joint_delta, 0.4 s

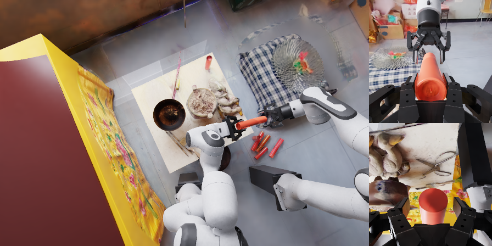R joints -27 8 24 -142 60 112 -11, 405 -139 173, -16 84 -52, -98 -18 1, 65. L joints 13 -15 -36 -156 -103 123 93, 376 -2 244, 16 -88 -44, -98 -18 0, 36. Camera 287 298 1285, 13 0 -99, -10 -100 -1

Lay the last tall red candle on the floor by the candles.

R500497501493505503492501 L500500500500500500500464
